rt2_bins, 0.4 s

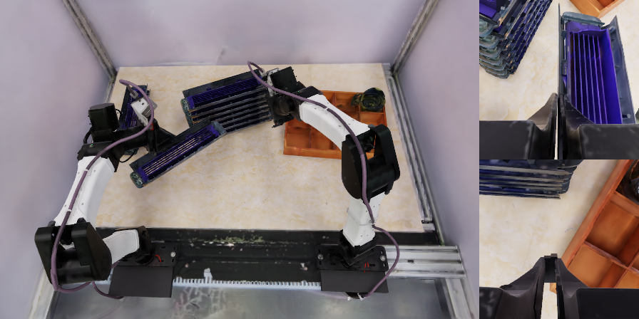R 419 -99 125, 55 23 -80, 39 -92 0, 11. L 290 203 212, 52 -78 -34, -73 -62 29, 4. Camera -184 -40 956, 48 6 -88, 3 -100 -6

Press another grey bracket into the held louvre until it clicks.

0 108 159 136 129 127 139 241 137 118 103 129 128 120 255
